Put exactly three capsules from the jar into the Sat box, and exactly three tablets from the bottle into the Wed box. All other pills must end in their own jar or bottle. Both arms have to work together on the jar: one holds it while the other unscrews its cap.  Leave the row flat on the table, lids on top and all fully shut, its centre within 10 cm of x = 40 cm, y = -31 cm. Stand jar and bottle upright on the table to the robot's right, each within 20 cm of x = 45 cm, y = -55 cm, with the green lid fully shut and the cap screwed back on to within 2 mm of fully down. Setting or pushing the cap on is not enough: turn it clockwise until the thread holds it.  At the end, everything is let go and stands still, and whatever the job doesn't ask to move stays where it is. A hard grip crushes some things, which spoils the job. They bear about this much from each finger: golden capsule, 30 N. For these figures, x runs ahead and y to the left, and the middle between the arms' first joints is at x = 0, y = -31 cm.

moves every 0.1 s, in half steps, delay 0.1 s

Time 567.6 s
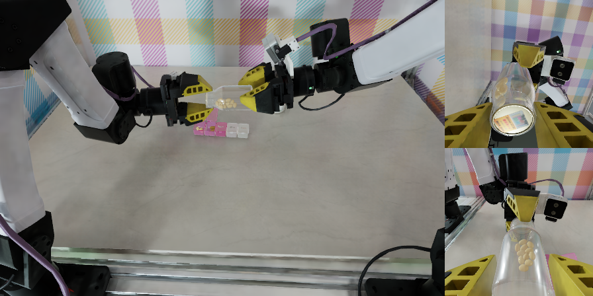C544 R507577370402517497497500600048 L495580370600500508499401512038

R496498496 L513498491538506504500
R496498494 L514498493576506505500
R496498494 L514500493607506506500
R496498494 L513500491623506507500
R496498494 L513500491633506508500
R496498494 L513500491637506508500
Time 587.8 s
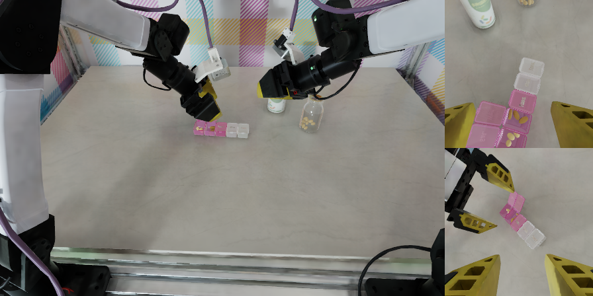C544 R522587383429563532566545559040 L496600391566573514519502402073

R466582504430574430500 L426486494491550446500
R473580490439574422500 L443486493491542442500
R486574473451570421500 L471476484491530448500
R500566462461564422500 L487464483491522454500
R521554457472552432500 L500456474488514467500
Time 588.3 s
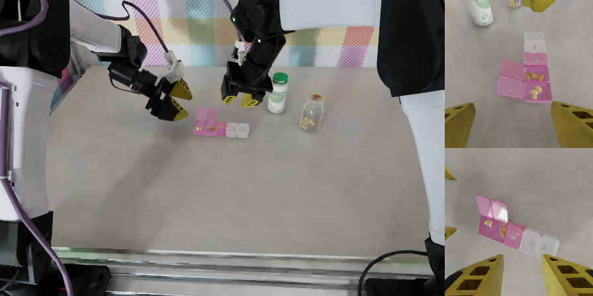C544 R505599389470593520595528511034 L477605398584554496493503400073

R532540462480542441500 L502454474487508477500
R540526470487530457500 L502458470483504483500
R539518478492520468500 L500462472483502487500
R531514480495512478500 L499464476481500489500
R521512487497508482500 L499466476481500491500
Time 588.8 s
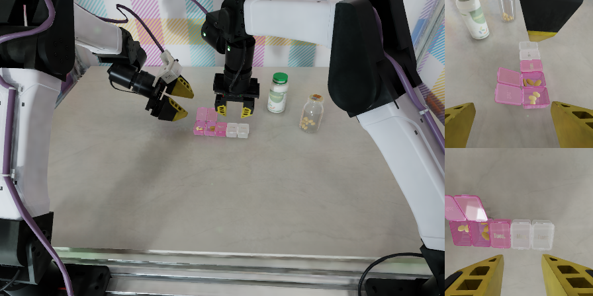C544 R505603386495599514599506491034 L478603398588547492488506401073

R515510491499506486500 L497470478484498493500
R512510493499504486500 L495478478484498495500
R508510494499502490500 L495486480486498497500
R504510494500500492500 L497488482488500499500
R502506494 L499490486492500500500
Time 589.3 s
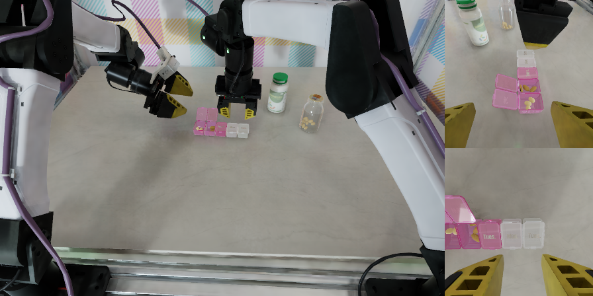C544 R507604385501599513599501489034 L478600396590542490489501401073

R502504496 L499492490
R502504498 L500494496
R502504500 L500494498
R500504500 L500494500
L500494500
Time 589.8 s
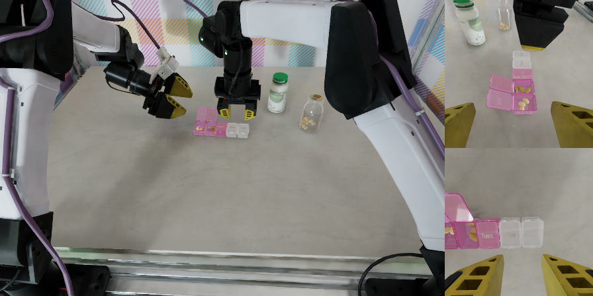C544 R507604384502599513599499489034 L478600395590542489489498401073

L500494500
L500496500
hold
hold
L500504500
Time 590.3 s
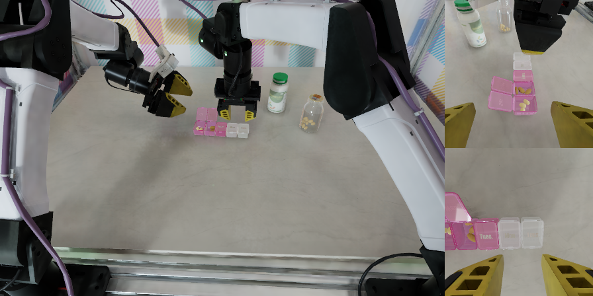C544 R508605384503599513599499489034 L478599395590542489489499401073

L500504500
L500504500
L500504500
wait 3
R502522504 L527514508
R506546506500502502500 L553524515
R504562506 L576534523502502502500
R500564506 L592540529
R495544512504500506500 L576564525
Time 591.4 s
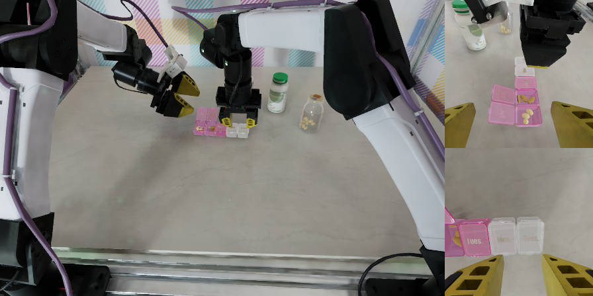C544 R509611383505599510599497489034 L484600395590542488488499401073

R493536514504500506500 L556588527
R495526510504500506500 L528588524
R496524508 L511582515498496502500
R498524508 L504558506
R498524508 L504540500
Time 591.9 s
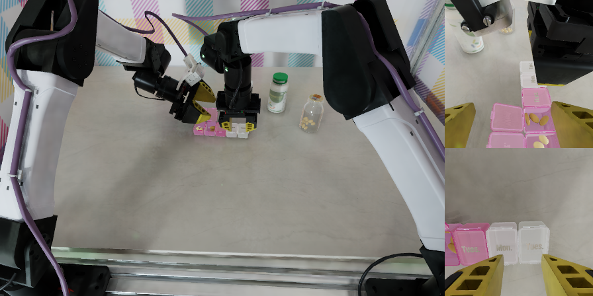C544 R508613383504599512599498489034 L493606397590542488487499401073

R498524508 L501526490
R498524508 L501512486
R498524508 L503496480
R498524508 L503478478506500502500
R498524508 L500476460
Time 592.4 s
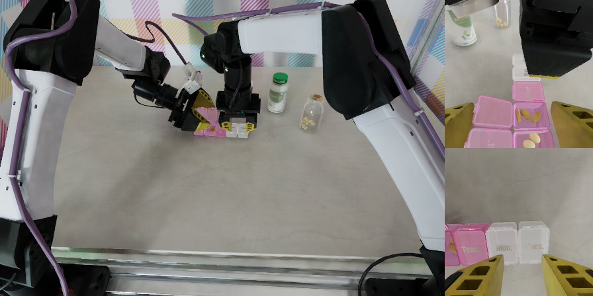C544 R508613383504599512599498489034 L492609393590542488488497401073

R498524508 L499484448
R498524508 L501496448
R498524508 L503502458508500502500
R498524508 L504512470510500499500
R498524508 L505518478510500499500
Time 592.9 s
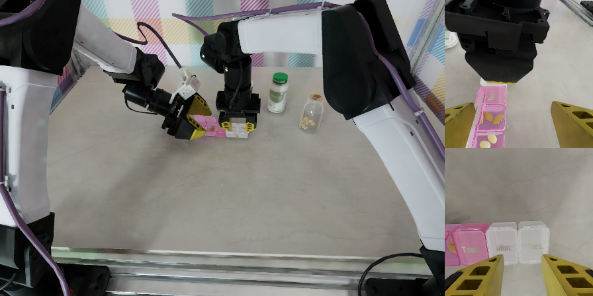C544 R508613383504599512599498489034 L490606381590542486488494401073

R498524508 L508516492510500499500
R498524508 L508516500510500499500
R498524508 L508514504512500499500
R498524508 L508516504512500499500
R498524508 L508514504510500499500
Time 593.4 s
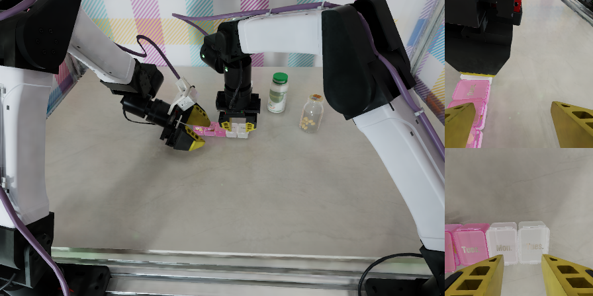C544 R508613383504599512599498489034 L489610376590542486488494401073

R498524508 L508514508510500499500
R498524508 L509514511510500499500
R498524508 L509518509508500502500
R498524508 L508522508508500502500
R498524508 L508522508
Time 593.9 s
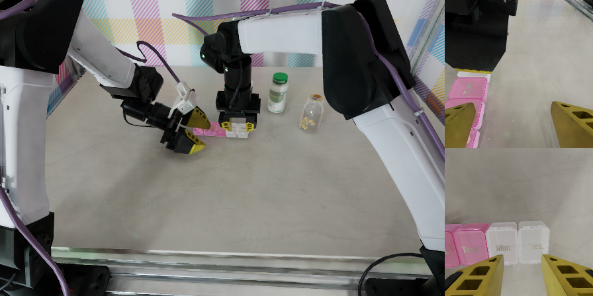C544 R508613383504599512599498489034 L490612376590542487488496401073

R498524508 L506520508
R498524508 L506520506
R498524508 L506518506
R498524508 L506518506
R498524508 L506518504
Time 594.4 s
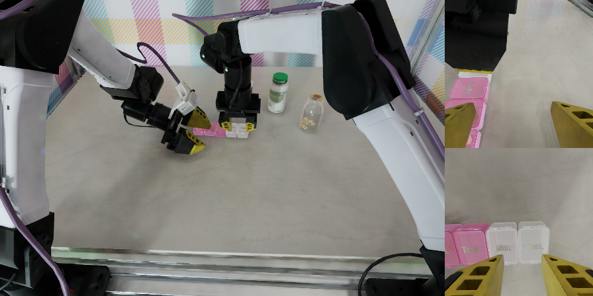C544 R508613383504599512599498489034 L490612376590542488488498401073

R498524508 L504518504
R498524508 L502518502
R498524508 L500516500
R498524508 L500516498
R498524508 L500514496
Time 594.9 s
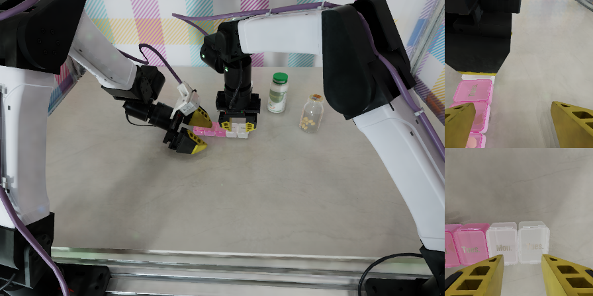C544 R508613383504599512599498489034 L491612377590543489488501401073

R498524508 L498514494494500502500
R498524508 L498514496494500502500
R498524508 L498512494494500504500
R498524508 L490498497494498504500
R498524508 L484484497494498504500
